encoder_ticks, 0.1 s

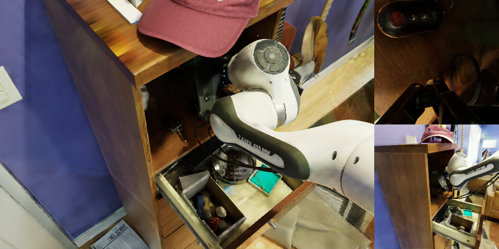R joints -19 6 9 -112 -3 152 104, 709 -115 27, 53 -10 -84, 78 -35 52, 48. Camera 220 293 764, 48 -30 -83, -53 -85 1
1837,2121,2155,772,2015,3779,3233,48

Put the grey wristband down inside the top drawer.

1844,2132,2152,780,1988,3795,3255,47
